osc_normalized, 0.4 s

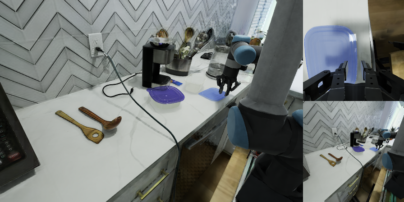R 357 -331 43, 0 0 -100, -100 9 0, 26. Camera 86 547 477, 58 -61 -54, -70 -71 5

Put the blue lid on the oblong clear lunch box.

[0.001, -0.001, -0.089, 0.000, 0.000, 0.000, 0.38]
